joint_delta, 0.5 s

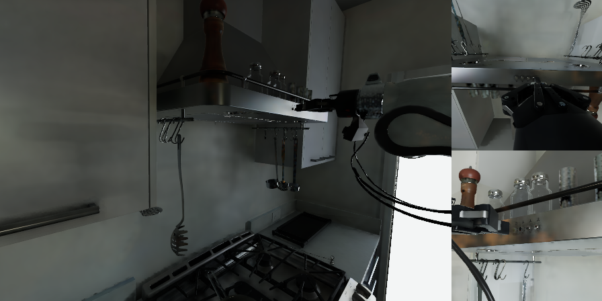R joints 8 -39 9 -116 13 168 -7, 470 182 778, 95 31 0, -31 95 0, 0. Camera -4 684 693, 89 -45 -9, -45 -89 2

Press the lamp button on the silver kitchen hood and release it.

R491532507524495510502501
